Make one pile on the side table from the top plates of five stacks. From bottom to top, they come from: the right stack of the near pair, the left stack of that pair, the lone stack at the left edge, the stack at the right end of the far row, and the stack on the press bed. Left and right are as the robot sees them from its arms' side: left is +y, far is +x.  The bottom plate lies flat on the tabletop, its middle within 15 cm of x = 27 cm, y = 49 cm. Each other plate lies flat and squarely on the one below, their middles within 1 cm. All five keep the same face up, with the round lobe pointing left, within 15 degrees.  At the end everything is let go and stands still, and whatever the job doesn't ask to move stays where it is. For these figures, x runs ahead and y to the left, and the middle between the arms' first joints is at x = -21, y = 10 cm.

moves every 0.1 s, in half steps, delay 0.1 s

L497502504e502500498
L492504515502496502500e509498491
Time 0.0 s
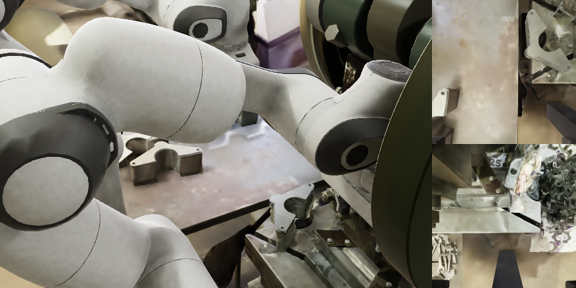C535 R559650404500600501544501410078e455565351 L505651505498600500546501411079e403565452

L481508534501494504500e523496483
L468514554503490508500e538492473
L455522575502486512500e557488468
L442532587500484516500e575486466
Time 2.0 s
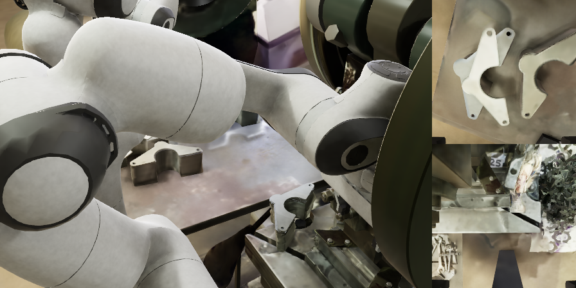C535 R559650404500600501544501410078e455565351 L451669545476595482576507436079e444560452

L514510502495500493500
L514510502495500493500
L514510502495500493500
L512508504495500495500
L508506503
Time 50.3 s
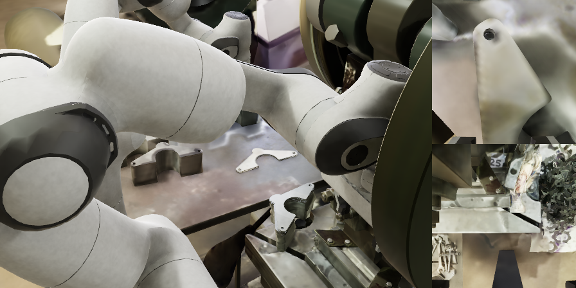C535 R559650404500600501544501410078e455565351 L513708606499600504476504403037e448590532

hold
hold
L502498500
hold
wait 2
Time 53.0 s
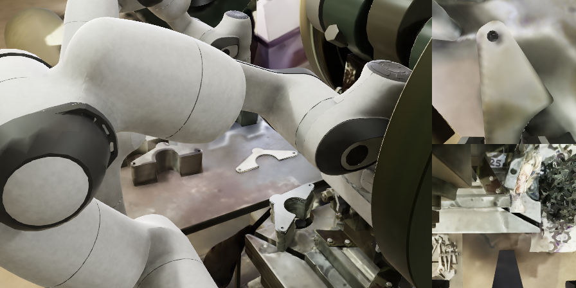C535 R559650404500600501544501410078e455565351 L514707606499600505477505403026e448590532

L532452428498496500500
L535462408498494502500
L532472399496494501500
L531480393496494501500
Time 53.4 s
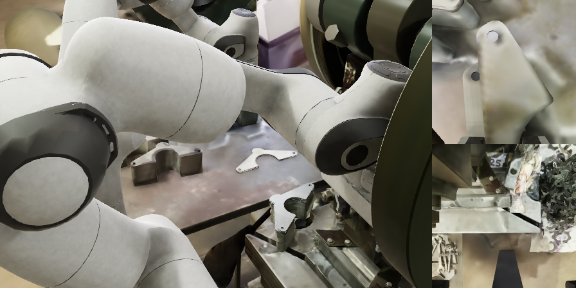C535 R559650404500600501544501410078e455565351 L520704599500600504479504402026e449587529

L519482420
L521482420
L523482418498494498500
L531484407498492498500
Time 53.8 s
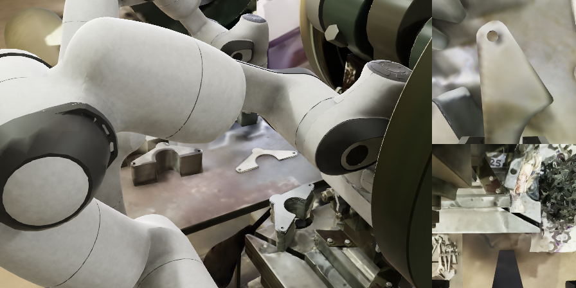C535 R559650404500600501544501410078e455565351 L525704588498600503480502402026e451584526

L523482424498494498500
L525484421498494500500
L526484417498492498500
L531484407498492498500
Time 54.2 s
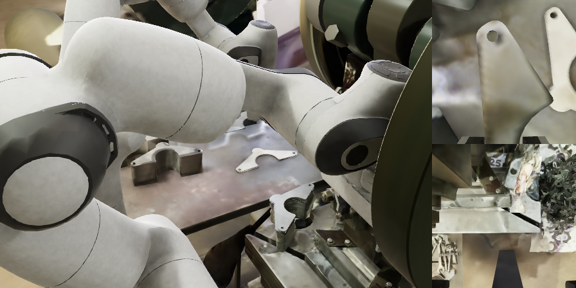C535 R559650404500600501544501410078e455565351 L530705578498600502482501402026e454583523

L523484424498494498500
L520500428498494498500
L518516432498494498500
L518530430498492498500
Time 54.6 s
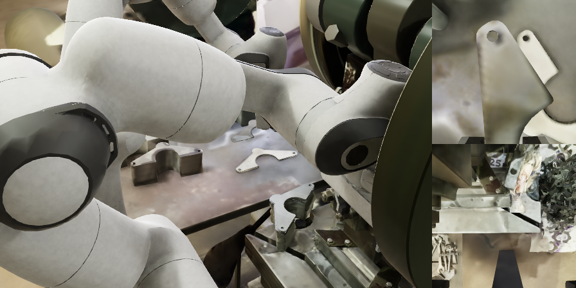C535 R559650404500600501544501410078e455565351 L535706567498600501484501401026e457582521

L511526447498494498500
L507536465
L504542482
L501548492
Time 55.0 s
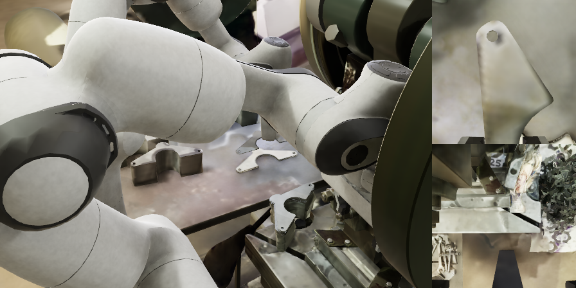C535 R559650404500600501544501410078e455565351 L537710560498600500486500401026e460582520

L503542494
L505538495
L506532499
L508526501
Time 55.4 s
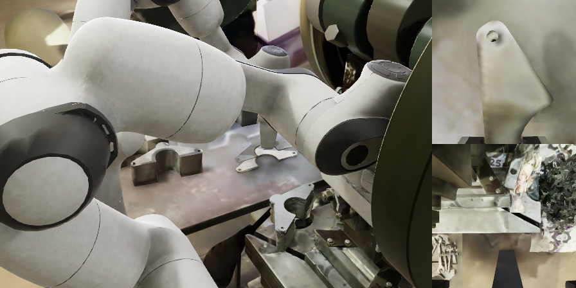C535 R559650404500600501544501410078e455565351 L537716558499600499487499401026e461585522

L508522503
L510520503
L509522505
L509520505
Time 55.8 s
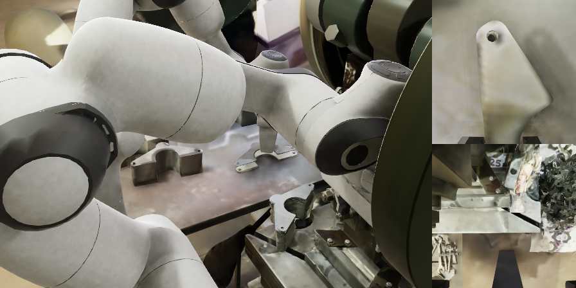C535 R559650404500600501544501410078e455565351 L536719558499600499487499401026e462586523

L509518505
L510518503
L510512503
L510508503
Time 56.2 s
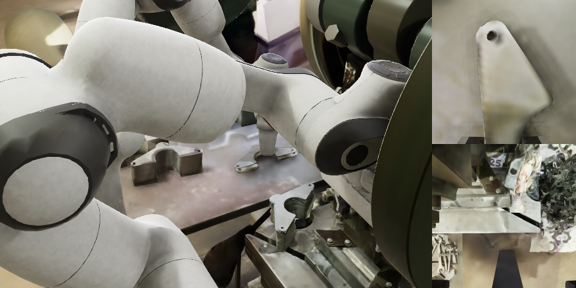C535 R559650404500600501544501410078e455565351 L536721558499600499487499401026e463588524

L510506503
L509504505
L509504505
L508504503
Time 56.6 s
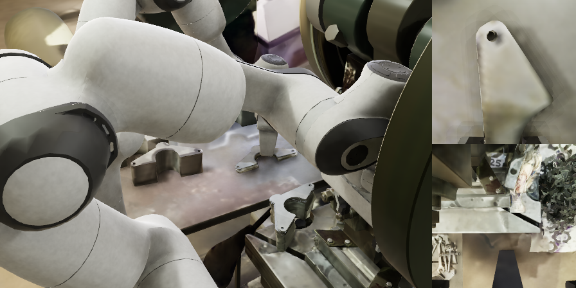C535 R559650404500600501544501410078e455565351 L537721558499600499487499401026e464588524

L506504501
hold
hold
hold
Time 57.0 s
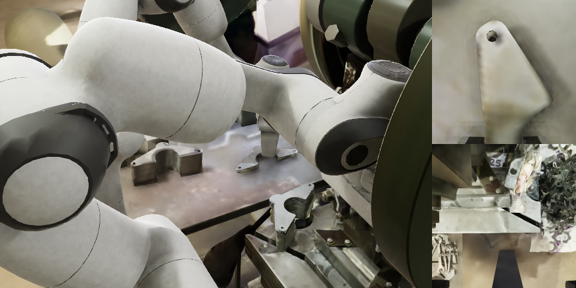C535 R559650404500600501544501410078e455565351 L538722558499600500487500401026e465589524

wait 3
L498502500
L498506500
L498508500
L498512500
L500510500500502500515
L500506500500502500515
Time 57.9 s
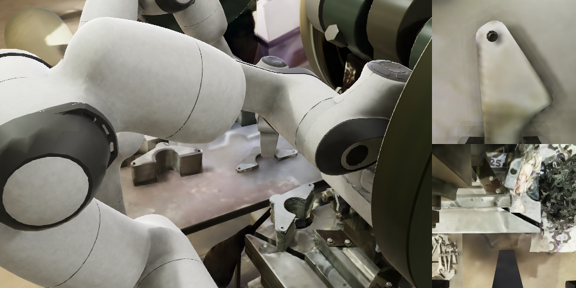C535 R559650404500600501544501410078e455565351 L537723559499600500487500401026e465589524

L502502500500500502512
hold
hold
L498504498
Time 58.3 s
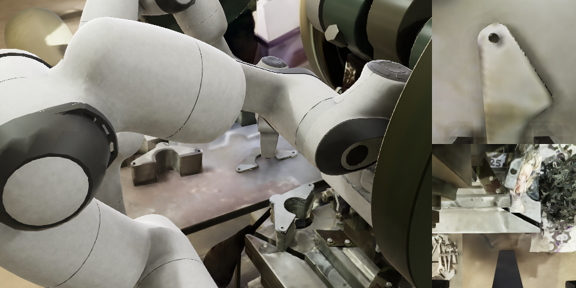C535 R559650404500600501544501410078e455565351 L538723559500600500487500401041e465589525

L498504498
L498504498
hold
hold
hold
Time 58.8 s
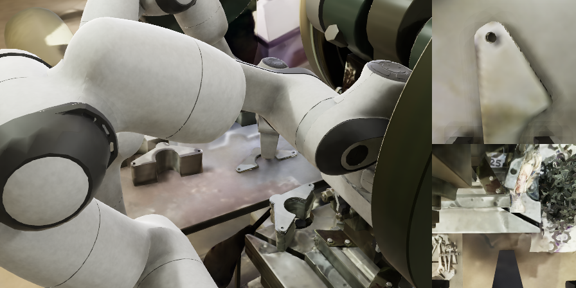C535 R559650404500600501544501410078e455565351 L538724558499600500487500401041e465590525

L500488500
L500478500
L500458500
L498436498
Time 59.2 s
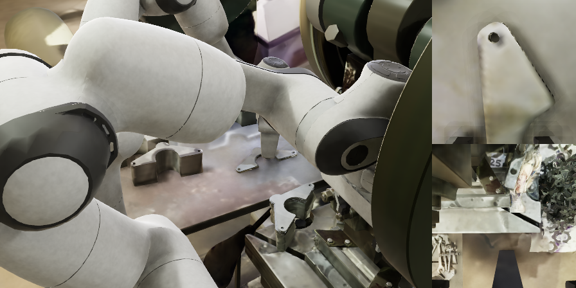C535 R559650404500600501544501410078e455565351 L538723559499600500487500401041e465589524

L500422498500490502537
L500412498499478504537
L502406498499462508524
L506404497496454512500
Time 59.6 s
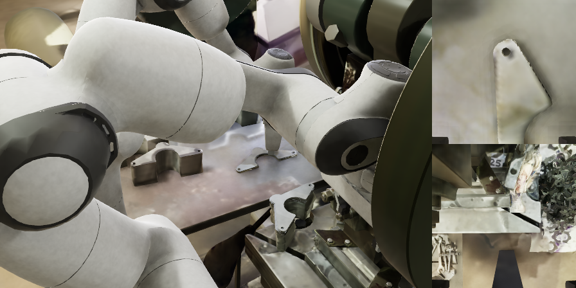C535 R559650404500600501544501410078e455565351 L539716560497600501492501400077e464586522

L513414496494450511500
L519424497492448511500
L525442495490448511500
L527458496487448508500
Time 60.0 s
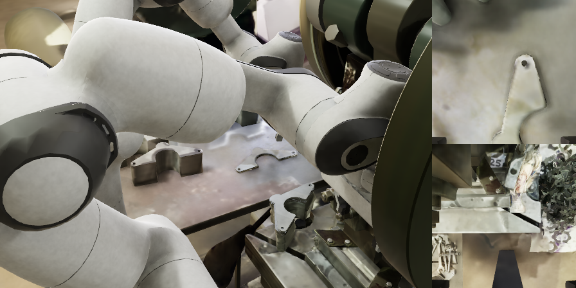C535 R559650404500600501544501410078e455565351 L542706562490600499517500402077e465583518

L529468496485448508500
L530476500485448508500
L534484503483446508500
L540490504483446506500
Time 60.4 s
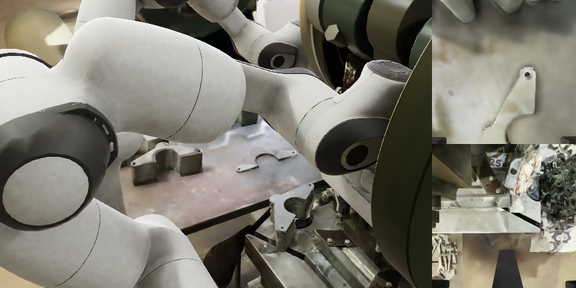C535 R559650404500600501544501410078e455565351 L545700562486599492543499410077e467583517

L542492504481446505500
L542492504481448505500
L544490504481448505500
L544488504481448503500
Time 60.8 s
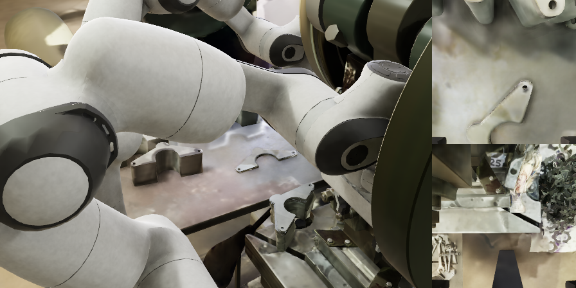C535 R559650404500600501544501410078e455565351 L550698564484597482565497424077e470587519

L546486504481446503500
L546484504481446503500
L546484504481446505500
L546484504481448505500
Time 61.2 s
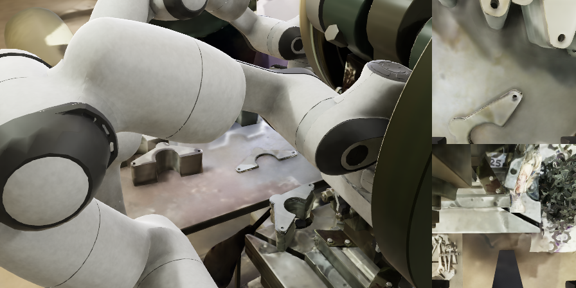C535 R559650404500600501544501410078e455565351 L555697565486595473583497445077e473591521

L548484505481448503500
L550484503482448501500
L550484503482446500500
L550484501480446499500
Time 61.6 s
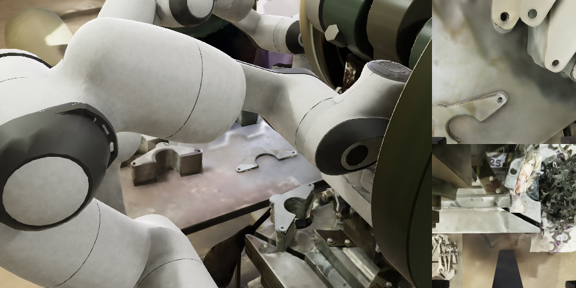C535 R559650404500600501544501410078e455565351 L561695566490593465595498469077e476596523

L550486501480446499500
L552486501480448497500
L555488499480448495500
L557488498481448493500
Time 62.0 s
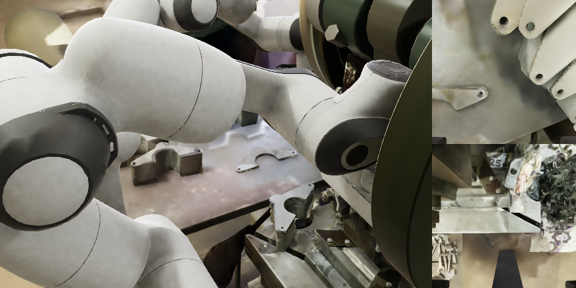C535 R559650404500600501544501410078e455565351 L567694566499590457600500496077e478599524

L559488498481446493500
L561490498481446491500
L561492498481446489500
L563492499484446488500
